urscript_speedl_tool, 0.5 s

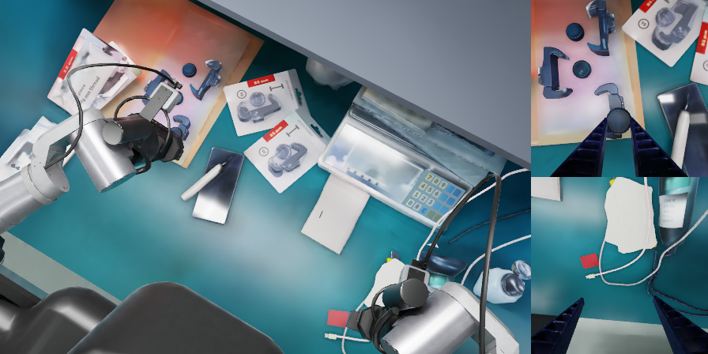R 207 954 -38, 0 100 0, 94 0 -35, 89. L -190 1022 355, 27 86 42, 84 0 -55, 30. Camera 1092, 0 97 25, 100 0 0

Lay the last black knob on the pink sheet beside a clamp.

speedl(in_tool([0.000, 0.000, 0.000, 0.00, 0.00, 0.00]), a=5) # right
rq_move(34) # right
speedl(in_tool([-0.013, -0.098, 0.051, 0.10, 0.00, -0.18]), a=5) # left
rq_move(254) # left
